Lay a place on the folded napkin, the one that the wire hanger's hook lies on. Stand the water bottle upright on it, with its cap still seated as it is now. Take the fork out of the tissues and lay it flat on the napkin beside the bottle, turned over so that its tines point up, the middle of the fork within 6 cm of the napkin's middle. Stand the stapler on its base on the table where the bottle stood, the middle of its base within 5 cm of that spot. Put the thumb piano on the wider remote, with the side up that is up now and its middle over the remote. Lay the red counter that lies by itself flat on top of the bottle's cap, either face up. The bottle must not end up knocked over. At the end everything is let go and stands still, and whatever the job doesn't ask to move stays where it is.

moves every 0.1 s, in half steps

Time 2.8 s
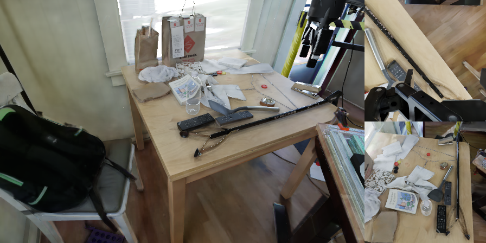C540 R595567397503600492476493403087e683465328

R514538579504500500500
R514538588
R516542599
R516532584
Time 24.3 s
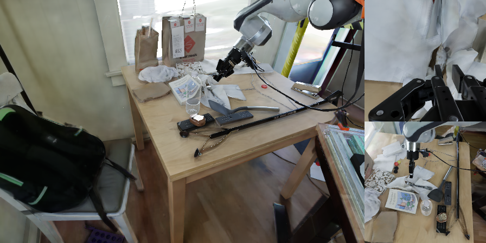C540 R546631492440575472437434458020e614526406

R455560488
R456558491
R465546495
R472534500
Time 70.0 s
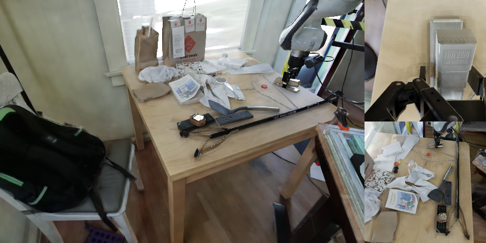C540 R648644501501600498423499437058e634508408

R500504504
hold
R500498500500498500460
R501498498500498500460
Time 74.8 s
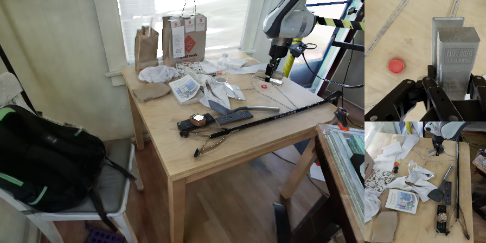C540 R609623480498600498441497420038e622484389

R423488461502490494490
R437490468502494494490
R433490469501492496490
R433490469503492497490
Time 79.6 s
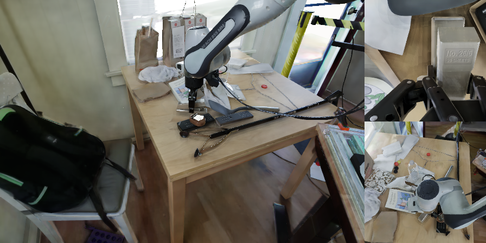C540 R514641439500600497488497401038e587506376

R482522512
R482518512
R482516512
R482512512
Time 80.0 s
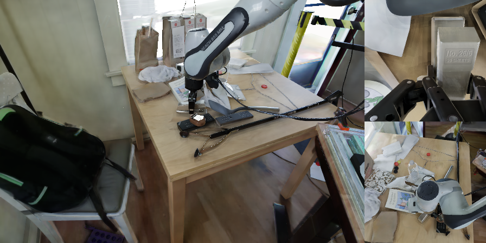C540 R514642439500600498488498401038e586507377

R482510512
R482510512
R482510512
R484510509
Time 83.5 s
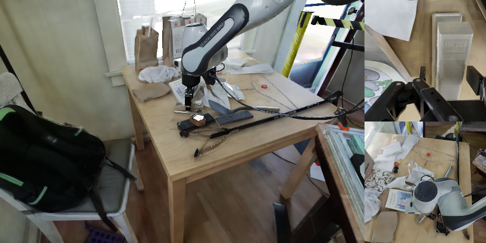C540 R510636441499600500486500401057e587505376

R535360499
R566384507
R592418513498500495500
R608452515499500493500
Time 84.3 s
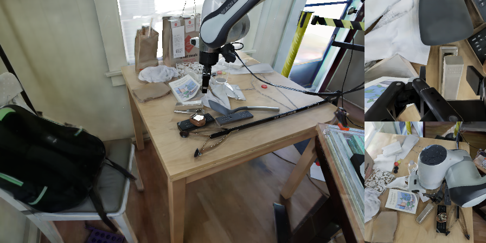C540 R529618445500600498486498401057e599488374

R575498522
R577496522
R579494523503502499500
R589494525
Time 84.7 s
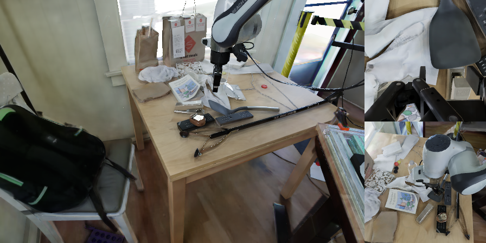C540 R541618448501600498485498401057e603484375

R573494523
R575494523
R578494525
R586494528
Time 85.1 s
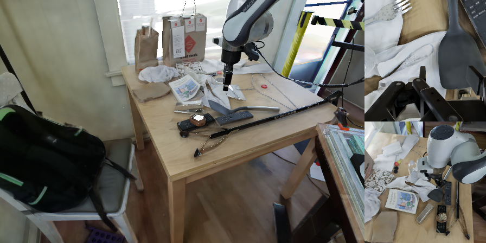C540 R553618451501600499485499401057e608481376

R570494524
R571494528
R571494533
R579496540500502500500
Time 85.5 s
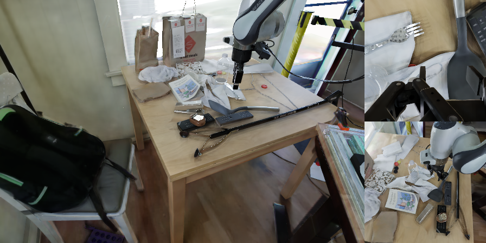C540 R564618455501600499485499401057e612480377

R564496534
R563496541
R563496547
R571496554501504503500
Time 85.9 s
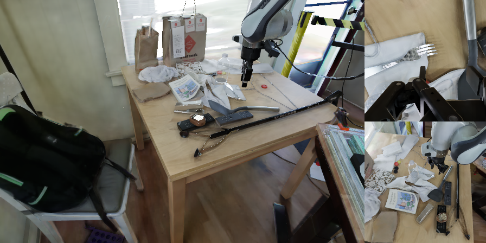C540 R575618460502600498485499401057e616479379

R557496546
R556496555
R553496560
R558496571
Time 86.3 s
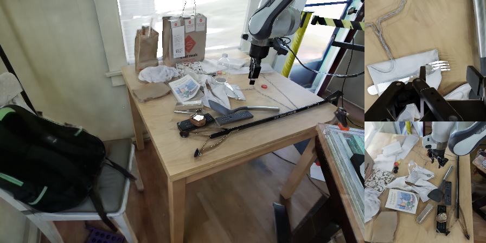C540 R585618466501600499484499401057e619479381

R545498565
R547502571
R548506573
R556510581
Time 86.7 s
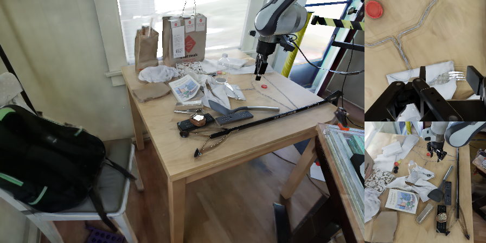C540 R593617474500600500484500401057e622480384

R543512569
R546512572496504499500
R549512576
R555510583
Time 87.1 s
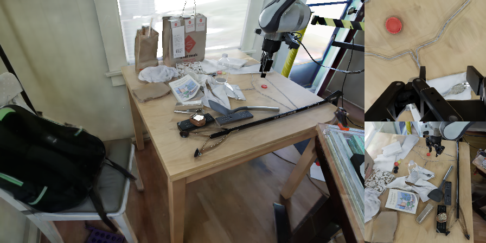C540 R602617482500600500483500402057e625483388

R544510572
R548512573
R549512576
R552512579
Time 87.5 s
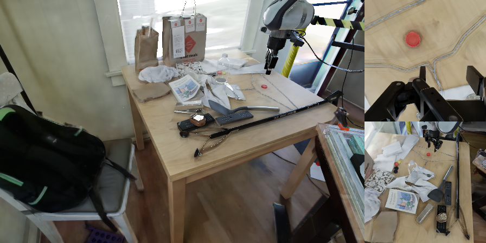C540 R611617490500600500482500402057e627486392

R544512572
R533526558
R520538547
R510546539
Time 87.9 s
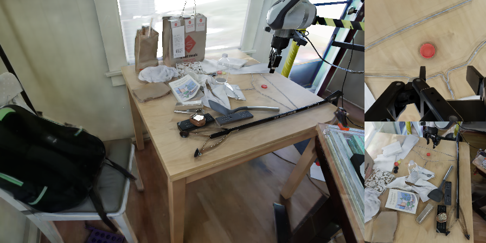C540 R617619496501600500482500402057e629490396

R506546535
R504540534
R502532533
R501528530
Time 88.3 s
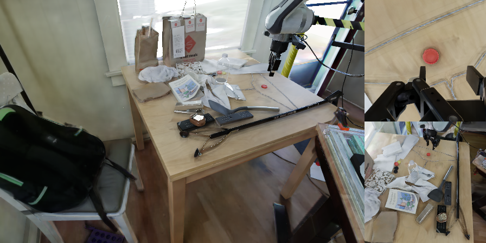C540 R618624497501600499482499402057e629494399

R498526527
R497528525
R495528524
R495524524
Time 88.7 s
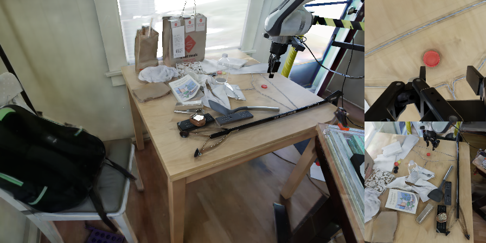C540 R619626497501600498482498402057e629495400

R494518526
R494512526
R494510526
R495510524
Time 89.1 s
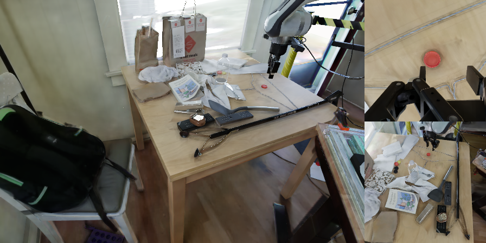C540 R618627498501600498482498402057e629496400

R495510524
R496510520
R498508514
R499504508
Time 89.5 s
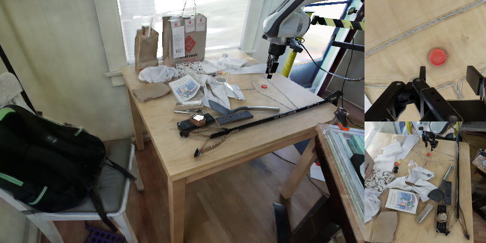C540 R618628500500600499482499402057e629498402

hold
hold
R501496496
R502496494
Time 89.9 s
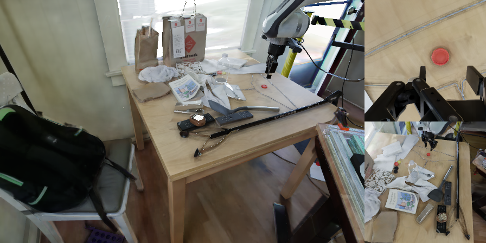C540 R618629501500600499482499402057e628499402

R503496493
R500496494
R500496496
R500496496
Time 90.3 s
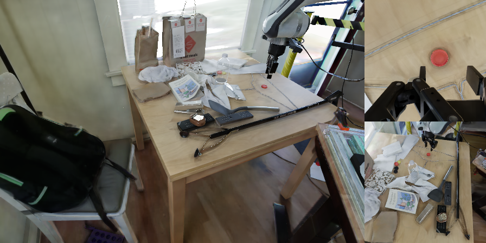C540 R618629501501600498482499402057e628499402

R499496497
R499496497
R499506497
R500516500
R499538502500500500488
R499556502500500500488
R500562504503500499490
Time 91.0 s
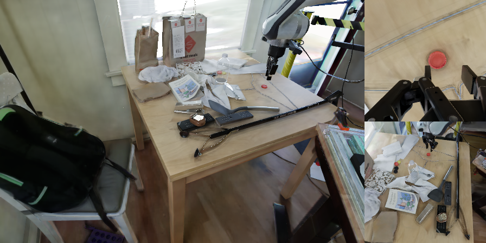C540 R618632500501600497482497402045e628500403

R497562512
R496556516
R493548517
R493536517
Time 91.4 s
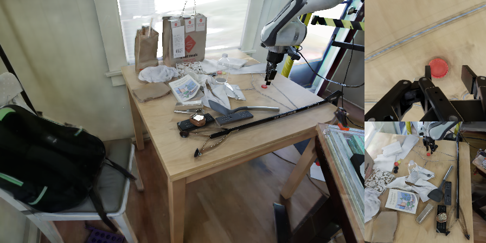C540 R619638499502600497482497402045e628504404

R493530517
R491530516
R491530516
R492532514
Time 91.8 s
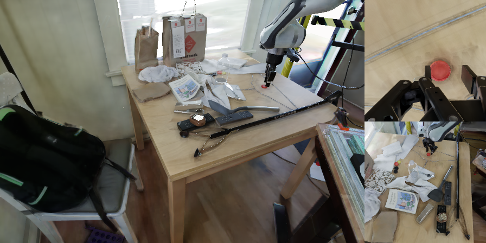C540 R619640500502600497482497402045e627506405

R492532514
R492528514
R492524514
R490520513
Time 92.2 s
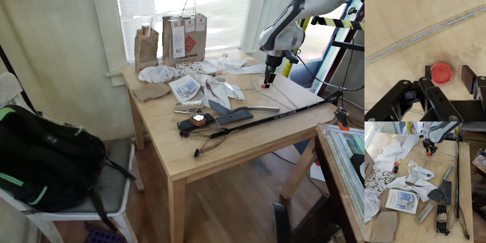C540 R619642500502600497482498402045e627507406

R490518513
R490516513
R490516513
R494514510
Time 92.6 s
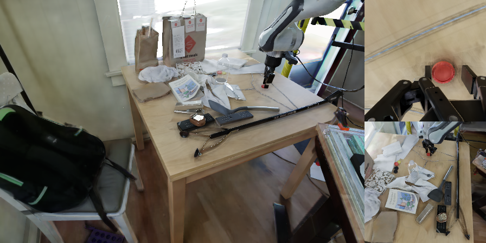C540 R618644501502600499482499402045e627508406

R497510507
R500506504
hold
R502498501499502502460
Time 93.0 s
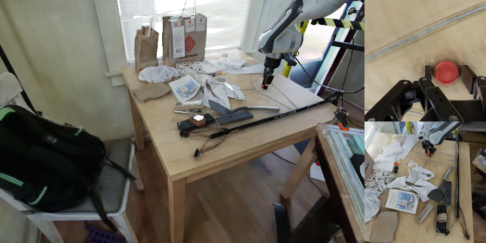C540 R618645501501600499482500402044e627509407

R500496500499502502460
R501496498498500499460
R499498497498500499467
R500498496498500499469
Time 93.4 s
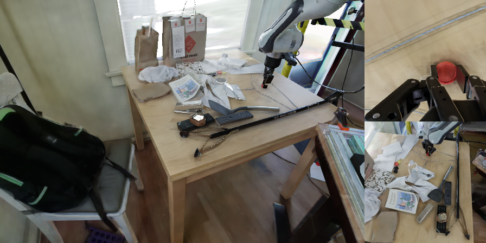C540 R618645502500600500482500402030e628509407

R500498496498500499469
R500498496498500499469
R500498496
R500498496
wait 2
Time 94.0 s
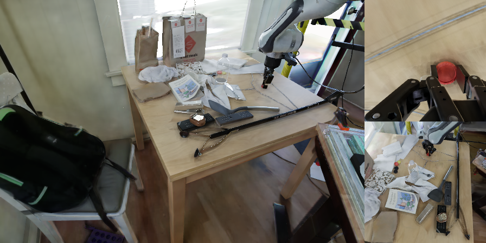C540 R618645501500600499482499402030e628509407

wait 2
R498486499
R496474499
R489440496
R483408493
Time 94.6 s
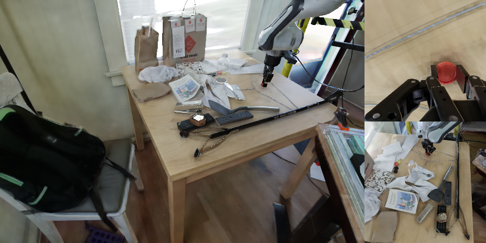C540 R616641502500600499482499402030e628507406

R478372489
R476350484
R479338477
R483336472500504496490
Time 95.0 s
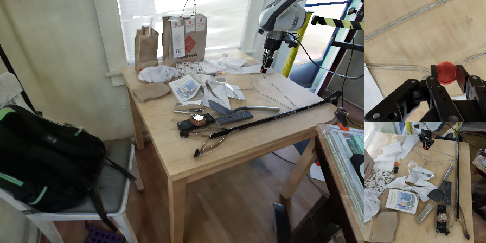C540 R610620504498600499483499401030e627497400

R480342468499504493490
R477348467499504493490
R458362466500504494490
R440372467500504494490
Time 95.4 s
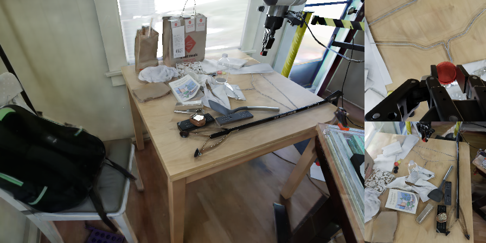C540 R603596501498600498483498401030e627487393

R430406470500504494490
R428434475501504492490
R428456482501504492490
R452476490501504492490
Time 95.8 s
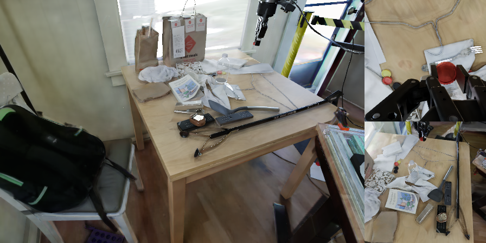C540 R590585497498600498484498401030e624482388

R449486493500504494490
R442492494502504494490
R429496495502504494490
R439500497502504494490
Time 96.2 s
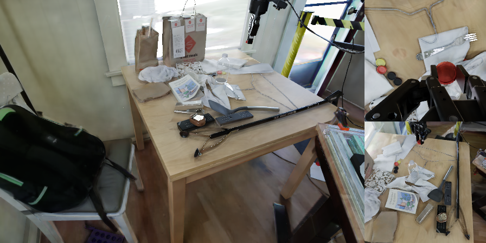C540 R579582494498600498484497401030e621483386

R434506499503504493490
R431510500503504493490
R424512502502504494490
R436512504502504494490
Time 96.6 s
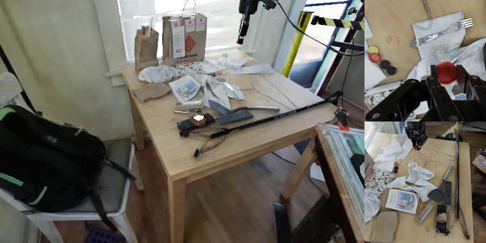C540 R568582492498600498484497401030e617485386

R443512507502504494490
R453512509502504494490
R460510510502506494490
R464510509502506494490
